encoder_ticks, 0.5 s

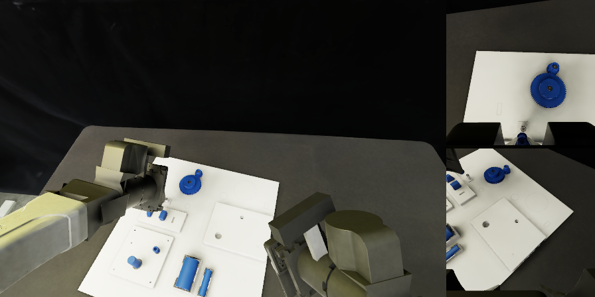R joints 18 77 49 -21 -13 -14, 311 -122 102, 56 41 -72, 60 -80 0, 50. L joints -10 105 69 -16 -1 -2, 433 174 53, 61 -9 -78, -14 -99 0, 10. Camera 198 -25 569, 62 9 -78, 10 -99 -3
2248,2923,2610,1815,1899,1889,50,1930,3246,2836,1869,2031,2029,10

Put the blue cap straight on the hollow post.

2225,2882,2580,1806,1876,1870,50,1926,3258,2830,1897,2029,2025,0
